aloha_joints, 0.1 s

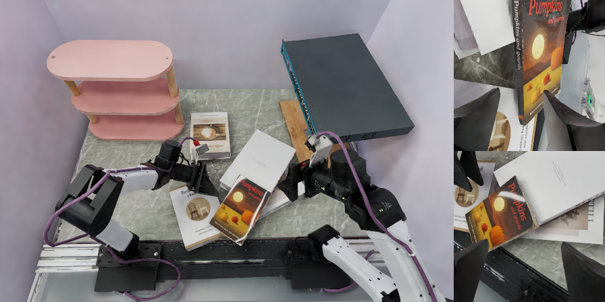R joints 26 36 58 -58 -10 9, 151 -194 273, 65 51 -56, 48 -85 -22, 81. L joints -28 90 35 11 59 -23, 188 33 107, -8 -93 -35, -49 -27 83, 50. Camera -179 8 966, 52 -2 -85, -2 -100 2
[-0.487, 1.564, 0.607, 0.186, 1.034, -0.393, 0.57, 0.456, 0.624, 1.017, -1.008, -0.166, 0.149, 0.91]

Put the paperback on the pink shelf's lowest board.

[-0.492, 1.576, 0.596, 0.165, 1.092, -0.396, 0.57, 0.456, 0.624, 1.017, -1.008, -0.166, 0.149, 0.90]
